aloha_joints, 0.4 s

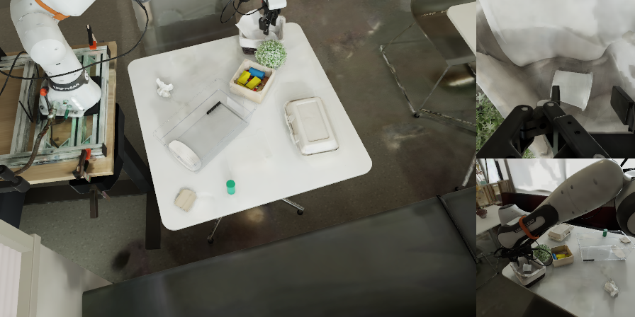R joints 23 63 -10 -59 9 122 53, 743 240 79, 1 0 -100, 64 77 1, 56. Camera 497 -901 1200, 4 45 -89, 99 -12 -2
[0.407, 1.100, -0.167, -1.027, 0.160, 2.125, 0.930, 0.64]

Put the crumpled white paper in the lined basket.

[0.421, 0.891, -0.176, -1.274, 0.172, 2.160, 0.987, 0.70]
